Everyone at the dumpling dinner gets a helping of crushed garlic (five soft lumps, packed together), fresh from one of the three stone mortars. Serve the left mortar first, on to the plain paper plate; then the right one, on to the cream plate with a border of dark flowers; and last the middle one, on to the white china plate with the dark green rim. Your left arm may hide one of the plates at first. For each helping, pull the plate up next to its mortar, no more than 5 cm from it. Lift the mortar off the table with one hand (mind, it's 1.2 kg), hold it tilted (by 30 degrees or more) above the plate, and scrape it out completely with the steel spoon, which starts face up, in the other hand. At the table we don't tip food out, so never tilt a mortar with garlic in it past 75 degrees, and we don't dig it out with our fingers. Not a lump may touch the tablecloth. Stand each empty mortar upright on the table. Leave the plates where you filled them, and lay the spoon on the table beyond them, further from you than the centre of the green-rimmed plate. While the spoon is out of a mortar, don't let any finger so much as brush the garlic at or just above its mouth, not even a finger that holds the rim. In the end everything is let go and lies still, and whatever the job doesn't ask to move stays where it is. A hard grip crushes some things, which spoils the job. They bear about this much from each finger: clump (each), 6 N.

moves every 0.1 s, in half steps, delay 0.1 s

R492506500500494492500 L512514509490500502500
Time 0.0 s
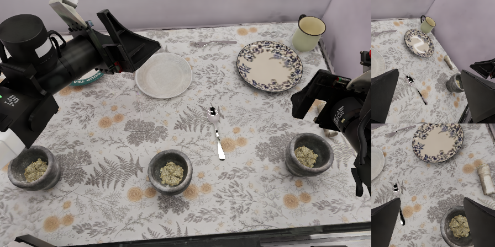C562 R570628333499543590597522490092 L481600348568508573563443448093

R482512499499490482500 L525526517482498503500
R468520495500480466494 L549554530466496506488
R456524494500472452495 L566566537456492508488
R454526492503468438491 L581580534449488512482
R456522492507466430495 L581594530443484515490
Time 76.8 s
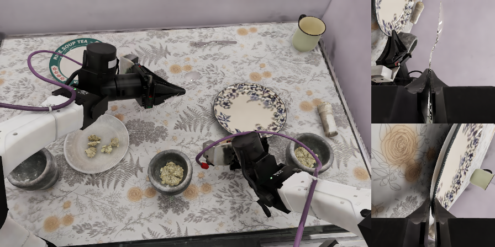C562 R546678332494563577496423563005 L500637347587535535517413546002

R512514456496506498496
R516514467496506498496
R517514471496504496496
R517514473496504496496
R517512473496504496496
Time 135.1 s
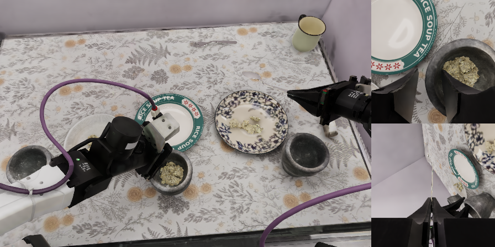C562 R560633341446548569508584447002 L487666317559564550564501424022

L500500500500500500478
L498500504502500502484
L498500504502498502484
L498500504502498502484
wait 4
L502496498504500504490
L504494496508500506490
L506488494512500511490
L508484490517498517490
L511476484523498521490
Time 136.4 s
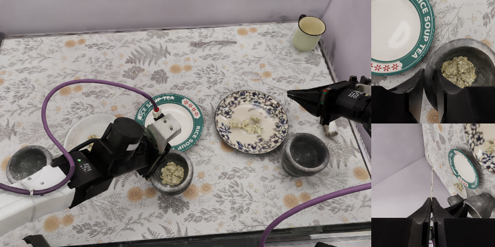C562 R560633341446548569508584447002 L489665316558564551564503423017

L509472482527498525490
L505466480529496527490
L503462480531496529490
L501454484531494527490
L501448486529494523490
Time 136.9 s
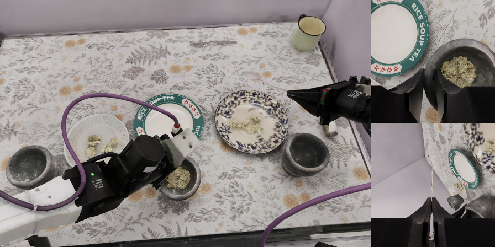C562 R560633341446548569508584447002 L494662311551562560560524424017

L498440492527494519490
L500432498525492515490
L500428504524492509490
L504422508522492505490
L507418514522490497490
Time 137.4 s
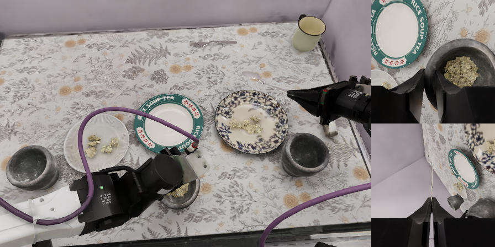C562 R560633341446548569508584447002 L493660307542565563554538425016

L511416517522490493490
L515418519521490487490
L519418521521492483490
L521418523519492481490
L523418525519492479490
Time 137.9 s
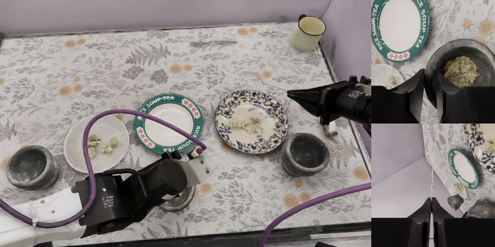C562 R560633341446548569508584447002 L491659306538567564551543425016

L523418525519492479490
L525418525519492477490
L525418525519492477490
L529422525519492475490
L529428521517494475490
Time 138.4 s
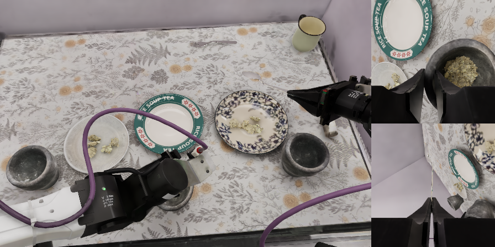C562 R560633341446548569508584447002 L491656307536566566552545427016

L523444515513496477490
L518462509509498482490
L512476505507498486490
L510484502504500490490
L508490502502500492490
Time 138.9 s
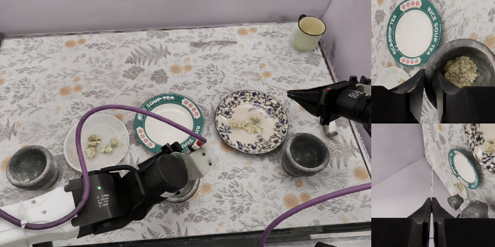C562 R560633341446548569508584447002 L494650308539559570556545431016

L506496502500500494490
hold
hold
hold
hold
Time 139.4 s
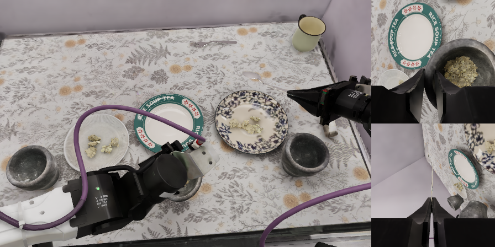C562 R560633341446548569508584447002 L494649309540558571557545431016

L499498512500504500490
L499492524502506502490
L500482546506510504490
L501472566508514506490
L504460586512520509490
L514450597516526509490
L521452603520532511490
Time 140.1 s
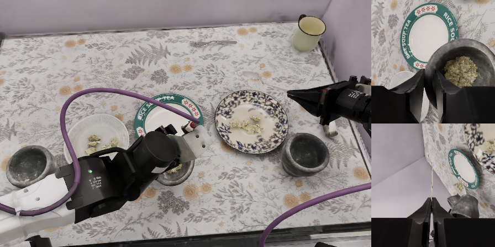C562 R560633341446548569508584447002 L489645321538557573554550433016

L527462605522536511490
L527472605524538511490
L527474605526540511490
L529470607532540509490
L531460610538542508490
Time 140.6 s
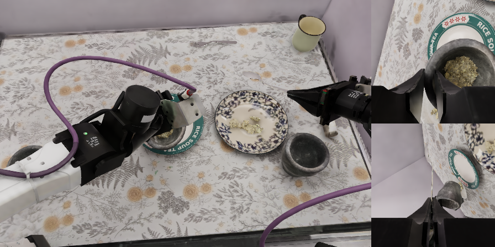C562 R560633341446548569508584447002 L485643340540554574542561433016

R488502497 L535452608548542506490
R478504493500496500499 L537444608556542507490
R459508486500494500499 L537438602564540505490
R443506481502490498499 L538438594570540505490
R425504475506486498499 L535440578570536505490
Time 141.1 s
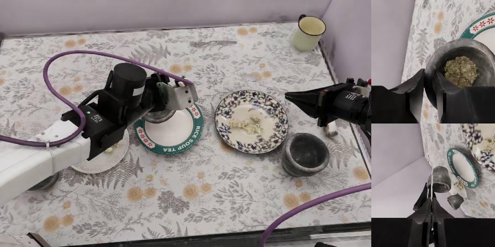C562 R555636339444550566508583444002 L484641359546541579527578444016

R421498474508486498499 L531446561570532507490
R421498474510488498499 L528452541562528507490
R423500477510490498499 L529454529556526505490
R425500479510490498499 L529452519546524500490
R425500481510490498499 L529444515540522498490
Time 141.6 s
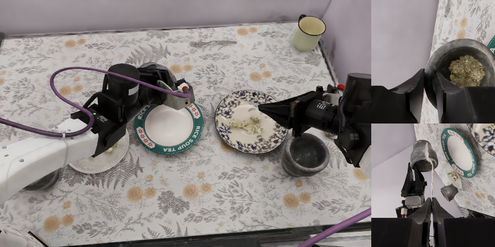C562 R541638333438549561514583446002 L484643365549531582519588456016

R427498483510490498499 L530442511536522496490
R427498483510490500499 L528442509534520496490
R432498489510494500499 L528456509532520495490
R436496495510496500499 L526468507530518495490
R446494506510498500499 L526470507528516495490
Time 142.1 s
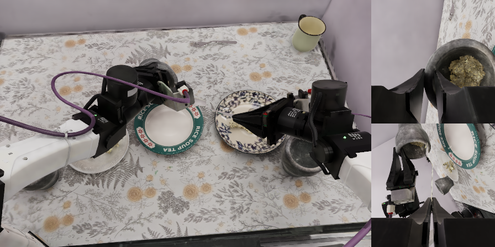C562 R527641329433549555518584448002 L484642366551527582517590459016

R451496514510500500499 L524466507526516493490
R459502522508504500499 L524454507526516493490
R461506524506504500499 L524442507528516491490
R467502523506504500499 L524444509530514491490
R473496521506504500499 L522450509530514491490
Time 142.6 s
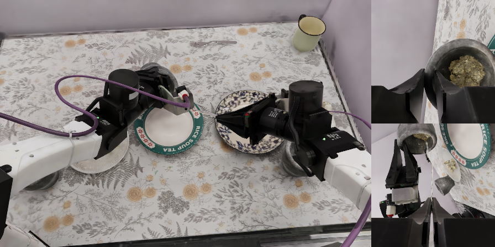C562 R518643331432549555519584449002 L485645366552529580515589458016

R483490517508502500499 L522450509529512489490
R487484515510502500499 L520450509527510489490
R489482512510502500499 L518448509527510489490
R489482512510500500499 L518444509527510489490
R490482510508500500499 L518444509527510489490
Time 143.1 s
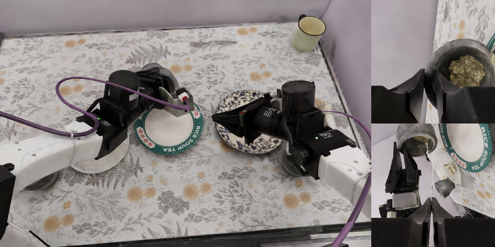C562 R518644332433549556518584449002 L485646366553529580514590458016

R490482508508500502499 L518444509527510489490
R492482508508500502499 L518444509527508487490
R494484508506500502499 L516442511527506487490
R498488506 L513438513527504485490
R498490504 L511432513527502483490
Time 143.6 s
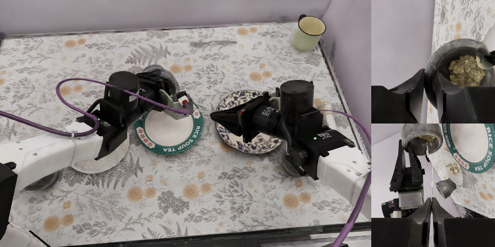C562 R517642332433547557518585451002 L486648365555531577511590457016

R498492504 L509426514529500483490
R498496502 L507426514529498483490
L507426514529498483490
L507426514527498481490
L507426514527498481490
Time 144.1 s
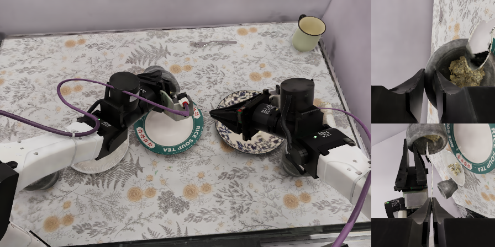C562 R516641333433546558518586452002 L486649365556531577510590457016

R496500506 L507426516527498481490
R489496514500498500499 L507426514527498481490
R479494529 L507426514527498481490
R472492541500496500499 L507426514527498481490
R468496547500496498499 L507426514527498481490
R470500551498496498499 L507426514527498481490
R474506543 L507426514527498481490
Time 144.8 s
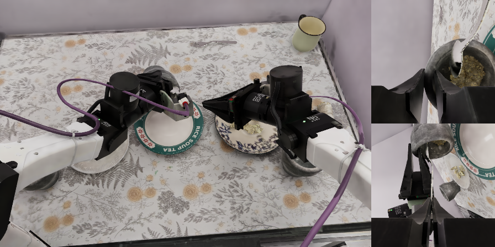C562 R510640342431547555519585452002 L486648365555531578510590457016

R478512539496498498499 L509426514527500481490
R487512531 L511428513527502481490
R491508526 L511428513527502481490
R495504514 L511428513527502483490
R500502506 L511428513527502483490
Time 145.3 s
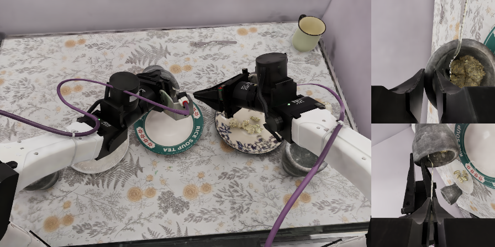C562 R507643347431548553520584450002 L486648365555530578511590457016

L511430513527502483490
R502498504 L511428513527502483490
R502500506494500498499 L511430513527502483490
R502502508490498498499 L511430513527502483490
R501502512480498495499 L511430513527502483490
R505504514472500493499 L511430513527502483490
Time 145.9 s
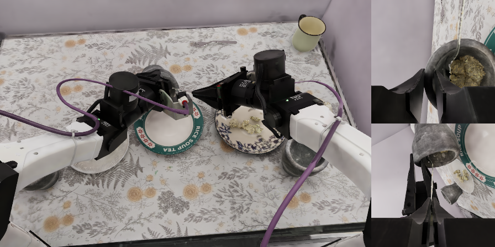C562 R506642348430550551521583448002 L485648366554530578511590458016

R505506512466500490499 L511430513527502483490
R508510506462502488499 L514430511527502483490
R510514504460502488499 L516430511527502483490
R512518503459504486499 L516430511527502483490
R512520501457504484499 L516430511527502483490
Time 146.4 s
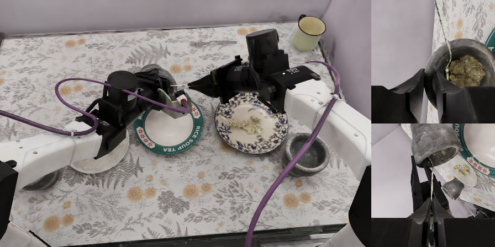C562 R504639351432560541526572436002 L484648366554530579511590458016

R512520499457506484499 L516430511527502483490
R514524497455508482499 L516430511527502483490
R514530495455508482499 L516430511527502483490
R514532493453508480499 L514430511527502483490
R515536489455508478499 L514430511527502483490
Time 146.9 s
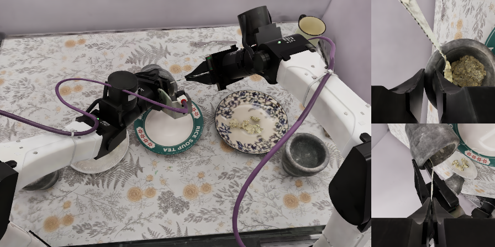C562 R502637354435570529529558424002 L485648366554530579511590458016

R517536483461508480499 L511430513527502483490
R521538479467508480499 L509430512527500483490
R523538471473506485499 L509430514527500483490
R519536469477504487499 L505430514527500483490
R520536461478504489499 L505430516527498483490
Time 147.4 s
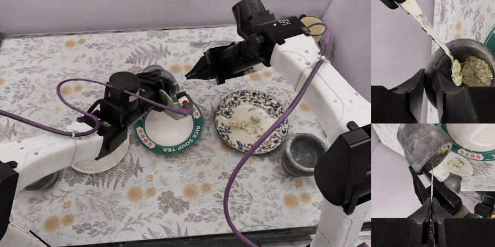C562 R503638354440577522530547417002 L486648365555530578511590457016

R520534457478502489499 L503430516527498483490
R520530451480502491499 L503430518527498483490
R522524447482502491499 L503430518527498483490
R523512443484502493499 L503430518527498483490
R523506441486502493499 L503428518527498483490
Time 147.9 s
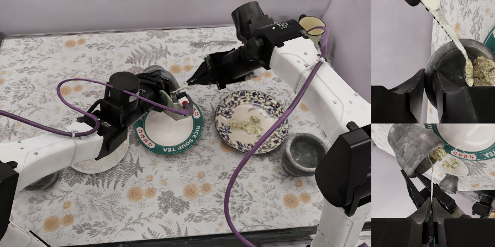C562 R504641351442579519530543415002 L486648365555531577511590457016

R523498441488500493499 L503428518527498483490
R523494439488500493499 L503428516527498483490
R529490439490502496499 L505428516527498483490
R533486439490502498499 L505430516527498483490
R541482442496504500499 L507430514527498483490
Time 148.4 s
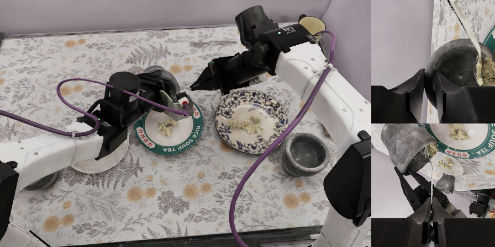C562 R507639346444580519530542414002 L486648365556531577510590457016

R544478450504506502499 L507428516527498483490
R548480450516506507499 L507430514527498483490
R552478460529506513499 L505430516527498483490
R549480470533506514499 L505430516527498483490
R539478480533504514499 L505430516527498483490
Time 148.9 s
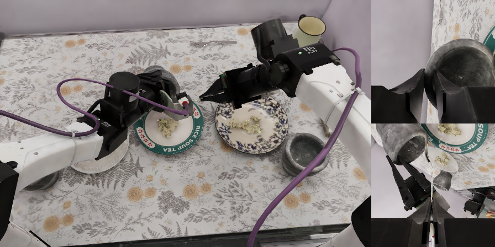C562 R513636338441576529526552418002 L486648365556531577510590457016

R522482491524500511499 L507430514527498483490
R514494495514500507499 L507430514527498483490
R512502493506498504499 L507430514527498483490
R513508487 L507430514527500483490
R513508483 L507430514527500483490
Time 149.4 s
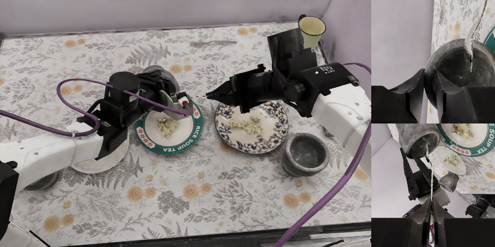C562 R514633339439569539523562425002 L486648365555531578511590457016

R513506483 L509430514527500483490
R511504484 L511430513527502483490
R507500486 L509430514527500483490
R502502490 L509430514527500483490
R500504492 L509430512527500483490
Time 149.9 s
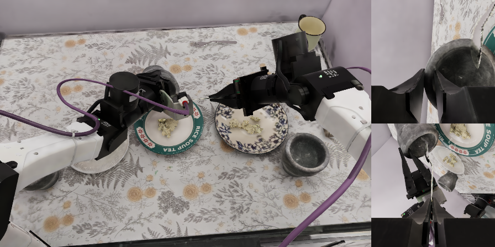C562 R516634337438569538523562425002 L486648365555531578511590457016

R500504496 L509430514527500483490
R500504498 L509430514527500483490
R500504498 L509430514527500483490
R500504498 L509430514527500483490
R500504500 L509430514527500483490
L507430514527500483490
L509430514527500483490
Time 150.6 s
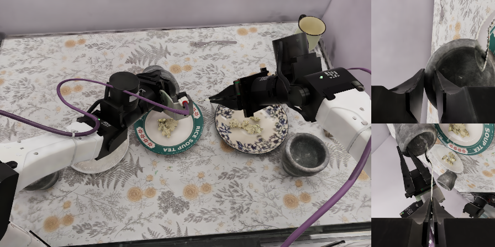C562 R516634337438569537523562425002 L486648365555531578511590457016

L509430514527500483490
L509430514527500483490
L509430514527500483490
R514496499 L509430514527500483490
R528492495 L509430514527500483490
R554484494 L512432509519500481490
R574474495 L514432505511498478490
R590464502504496500499 L519434489497496476490
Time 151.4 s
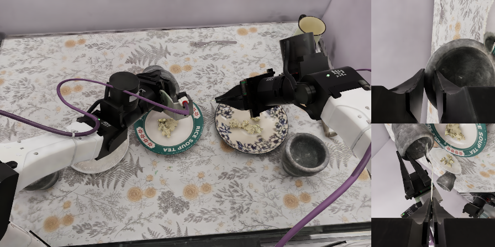C562 R523635337439570537521559422002 L486648365555531578511589457016

R594458512508492500499 L521436473483492473490
R581460534522482499499 L528442447471490471490
R566480549530474497499 L533452425461488468490
R541510564540464492499 L534470405457484470490
R525524571551458488499 L529490395453480472490
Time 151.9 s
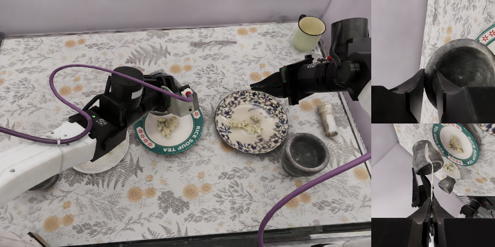C562 R541632345439568541528567431002 L490640352554540574523577441016

R514522581567456485499 L523510391453474476490
R510514591579454484499 L515522391455470480490
R514512599587456482499 L509528392459466482490
R516516601587456480499 L505530394463464484490
R519520601589458478499 L503530396467462484490
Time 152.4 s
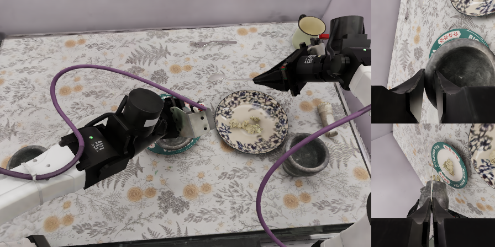C562 R543639357435559548546581463002 L495641331552551568533562429016

R522522599589458476499 L499536398467460484490
R522518595591460472499 L495546398467458486490
R522518593591462472499 L490556399466458490490
R524516591591464470499 L486562411470458493490
R526518589591464470499 L481564423472458495490
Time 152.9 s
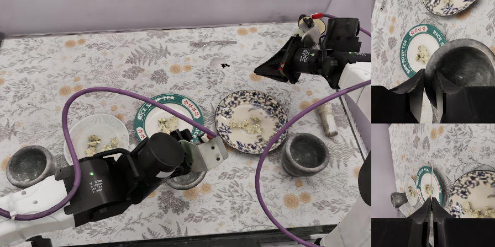C562 R548648371431546556561579511002 L500642309550557565544548424016

R528522585592466468499 L476564451478462497490
R528520581592468466499 L471562473482464499490
R527518577592470464499 L466562494486468501490
R527516573592472464499 L464566504488470503490
R527518569592472462499 L463572510490474506490
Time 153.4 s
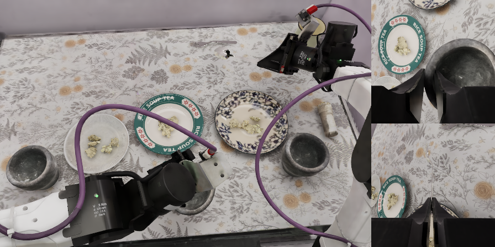C562 R553655384428532562568552552002 L501644301549559564552538424016

R529522565590474462499 L468576509490478506490
R529524559588476460499 L471570511490480506490
R530520553588478460499 L477562511492480504490
R526518545582480462499 L482552509492482502490
R522518539576484465499 L486548505492482500490
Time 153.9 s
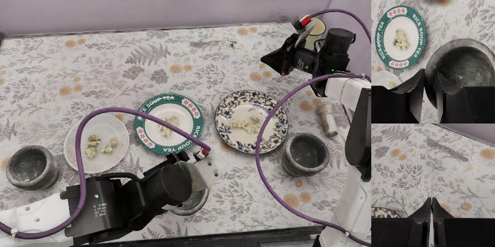C562 R558662393425520563566508575002 L498648302547561564553538425016

R517524529559488473499 L484550505492482502490
R511532521547490480499 L482552505492482504490
R507538512531494487499 L482552503492484504490
R506542506520496493499 L482548503492484506490
R506544504512498495499 L486536505494486506490
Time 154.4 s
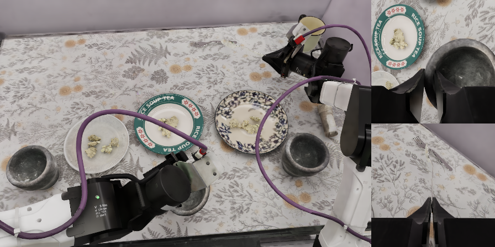C562 R560667397424513563561482577002 L497651301545562564556536426016

R504546502510498496499 L494522506496490504490
R504546502508500498499 L498514504498494504490
R504546500506500498499 L498510502
R504540500 L498504500
R504532500
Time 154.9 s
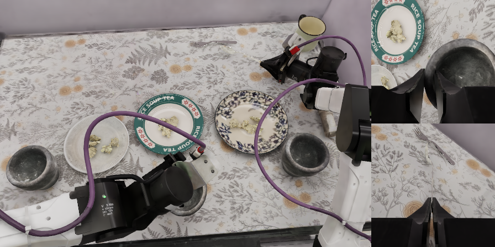C562 R560675397423513563560480577002 L496654302542563565559535428016

R504522500
R504516500
R504514500
R504514500
R504516500
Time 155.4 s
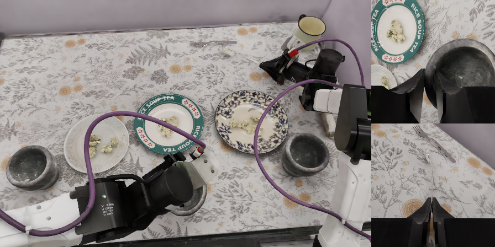C562 R560675397423512563560479577002 L496654302542563565559536428016

R504516498
R504514498
R502508498
R502504500
hold
